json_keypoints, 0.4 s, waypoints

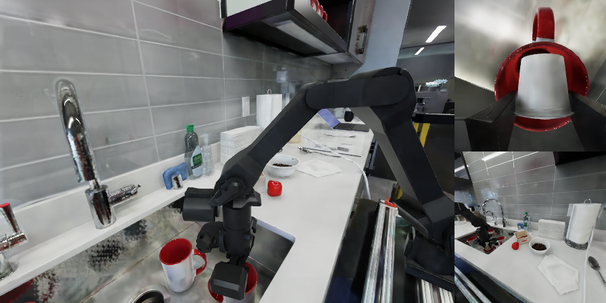R 298 219 -43, 1 0 -100, 45 -89 0, 40. Camera 99 451 349, 65 -69 -31, -74 -68 -4
{"arm": {"points": [296.9, 219.4, 77.0, 283.9, 246.2, -43.1, 311.1, 192.3, -42.9]}}

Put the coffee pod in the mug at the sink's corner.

{"arm": {"points": [297.2, 219.5, 55.0, 285.2, 243.4, -65.1, 309.9, 195.1, -64.9]}}
